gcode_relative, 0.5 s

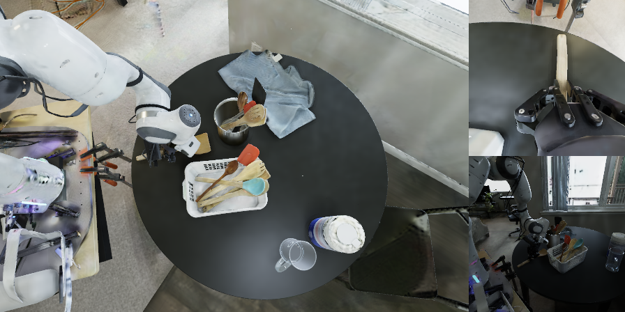R 382 68 29, -47 8 -88, -2 99 10, 22. Camera 593 -284 938, 7 28 -96, 97 -23 0

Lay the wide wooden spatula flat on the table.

G91 G1 X0.5 Y0.2 Z0.7 A0.1 B0.2 C0.0 S0.0
